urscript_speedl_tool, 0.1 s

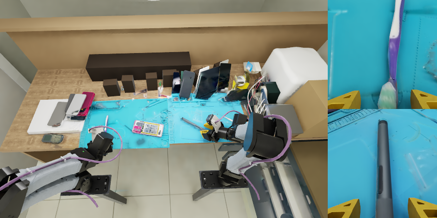R 209 826 401, -73 51 46, 55 3 84, 38. L -310 830 336, -17 71 68, 98 3 22, 40. Camera 850, 0 84 54, 100 0 0

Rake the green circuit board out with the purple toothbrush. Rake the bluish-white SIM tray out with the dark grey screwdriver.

speedl(in_tool([-0.026, -0.004, 0.011, 0.00, 0.00, 0.00]), a=5) # right
rq_move(157) # right
speedl(in_tool([-0.024, -0.003, 0.025, 0.00, 0.00, 0.00]), a=5) # left
rq_move(156) # left
